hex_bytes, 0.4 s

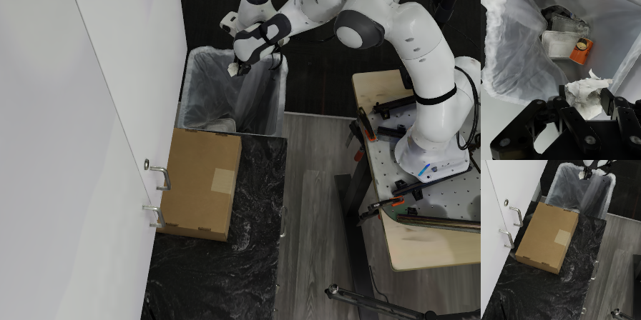R -6 1687 1155, -16 99 -3, 21 0 -98, 47. Camera 1714, 0 90 43, 100 0 0

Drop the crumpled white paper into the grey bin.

7FA8017F9800800800D4A
